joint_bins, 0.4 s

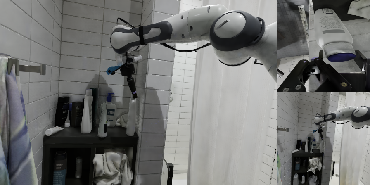R joints 6 36 19 -61 -30 85 137, 682 114 212, -4 -38 -92, 91 -40 13, 62. Camera -13 529 289, 84 -53 -7, -52 -85 9

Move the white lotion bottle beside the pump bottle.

130 128 124 129 130 128 127 50
